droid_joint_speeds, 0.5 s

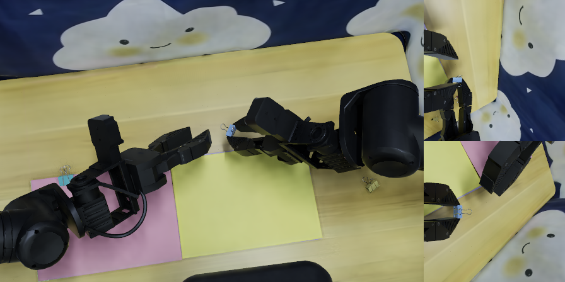R joints -48 -60 57 -135 -85 58 -18, 368 -56 101, 30 51 -80, 86 -52 -1, 22. L joints 66 120 26 -142 117 -23 15, 364 27 143, 44 -70 -56, -35 -71 61, 45. Camera 156 25 1018, 22 -3 -98, -13 -99 0

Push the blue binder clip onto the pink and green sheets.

[0.03, 0.04, 0.00, 0.01, 0.24, -0.03, 0.25, 0.90, 0.08, 0.05, 0.03, -0.01, -0.02, -0.11, 0.05, 0.57]
